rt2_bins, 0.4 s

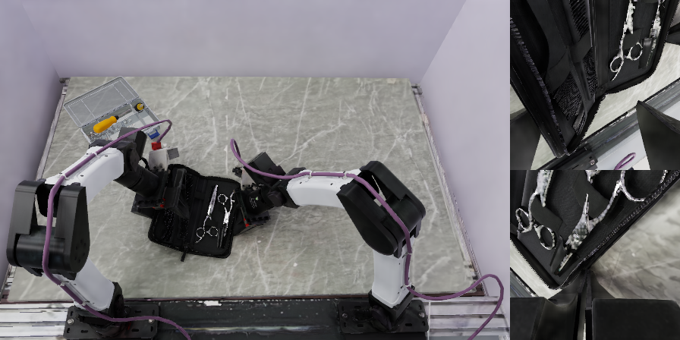R 219 29 15, 0 61 -79, 34 -74 -57, 0. L 239 187 67, 0 -52 -86, -17 -84 51, 88. Camera -167 25 960, 51 -4 -86, -2 -100 4

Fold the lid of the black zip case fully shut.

0 128 128 128 128 128 128 255 122 102 157 107 119 125 1
